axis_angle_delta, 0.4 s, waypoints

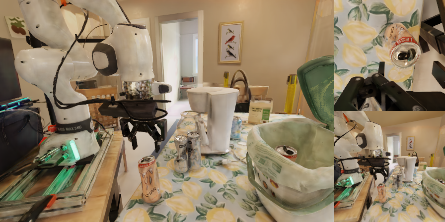R 260 -161 181, 2 9 -100, -91 41 1, 72. Camera 276 -625 426, 11 96 -27, 99 -13 -5

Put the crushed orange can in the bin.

position: -0.2 -0.2 -5.9; rotation: -0.12 -0.22 0.97 3.1; gripper: 7.2
